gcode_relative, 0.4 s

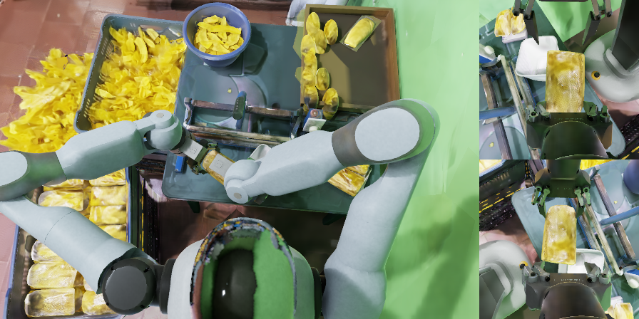R 311 12 243, 27 3 -96, 85 -48 22, 82. L 368 108 196, 1 -37 -93, -85 48 -21, 74. Camera 47 9 1297, 29 1 -96, 6 -100 1

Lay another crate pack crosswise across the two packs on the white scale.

T1 G91 G1 X-0.8 Y3.1 Z-0.5 A0.2 B0.2 C-0.3 S83.3
T2 G91 G1 X2.9 Y-4.0 Z-0.1 A0.0 B0.2 C-0.4 S32.7
